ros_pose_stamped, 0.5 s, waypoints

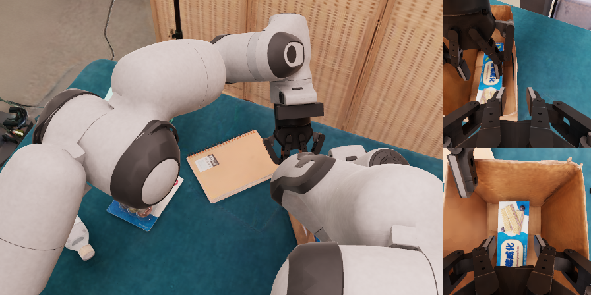R 560 -120 106, 28 20 -94, 56 -83 -1, 53. L 582 -26 153, -57 -35 -74, -52 86 0, 29. Camera -1 -119 1001, 55 25 -80, 42 -91 0
right_pose: {position: {x: 0.5596, y: -0.1202, z: 0.1062}, orientation: {x: -0.941, y: -0.291, z: -0.163, w: 0.053}}
right_gripper: {position: 0.0526}
left_pose: {position: {x: 0.5822, y: -0.0264, z: 0.1533}, orientation: {x: 0.251, y: -0.899, z: 0.098, w: 0.346}}
left_gripper: {position: 0.0290}

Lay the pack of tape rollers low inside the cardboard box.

right_pose: {position: {x: 0.5571, y: -0.1202, z: 0.1083}, orientation: {x: -0.942, y: -0.290, z: -0.158, w: 0.054}}
right_gripper: {position: 0.0528}
left_pose: {position: {x: 0.5944, y: -0.0156, z: 0.1976}, orientation: {x: 0.255, y: -0.897, z: 0.097, w: 0.348}}
left_gripper: {position: 0.0342}
